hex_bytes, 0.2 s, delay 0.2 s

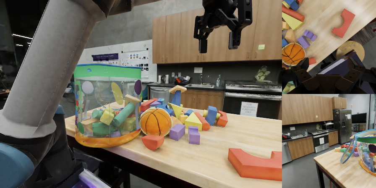R 197 -43 372, 4 100 2, 33 0 -94, 85. Camera 284, 0 19 98, 100 2 0

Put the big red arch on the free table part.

8F98CBA9E7D7860942006
